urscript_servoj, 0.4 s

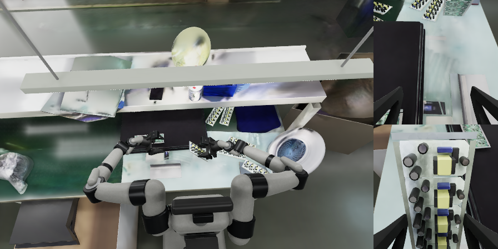R joints -40 65 -63 -116 32 5 -38, 373 -51 171, 5 80 -59, 100 -8 -2, 62. L joints -36 64 -52 -91 35 -15 -62, 425 158 166, -2 -84 -54, -100 1 1, 79. Camera -114 50 1323, 50 -3 -87, -7 -100 0
servoj([-0.6924, 1.1260, -1.0947, -2.0176, 0.5607, 0.0908, -0.6693]) # right
rq_move(80) # right
servoj([-0.6291, 1.1131, -0.9030, -1.5937, 0.6061, -0.2605, -1.0857]) # left
rq_move(32) # left

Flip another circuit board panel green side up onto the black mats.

servoj([-0.5539, 1.0870, -0.9983, -1.9028, 0.6609, -0.2111, -0.7762]) # right
rq_move(91) # right
servoj([-0.4803, 1.0717, -0.8867, -1.6041, 0.7486, -0.4583, -1.0827]) # left
rq_move(28) # left
